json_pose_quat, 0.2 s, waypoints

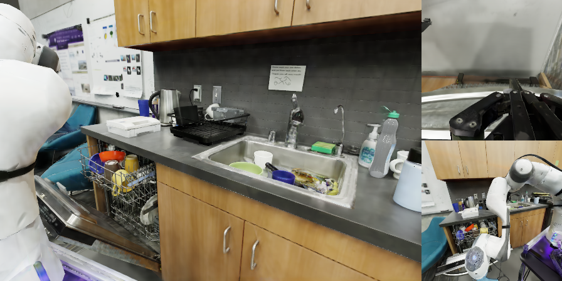R 524 -212 -230, -11 -30 -95, 96 -28 -2, 0. Camera -411 143 306, 32 -90 -28, -94 -34 3
{"arm": {"position": [0.524, -0.212, -0.230], "rotation": [0.089, 0.787, 0.595, -0.136], "gripper": 0.000}}

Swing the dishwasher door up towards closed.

{"arm": {"position": [0.536, -0.219, -0.266], "rotation": [0.101, 0.787, 0.592, -0.141]}}
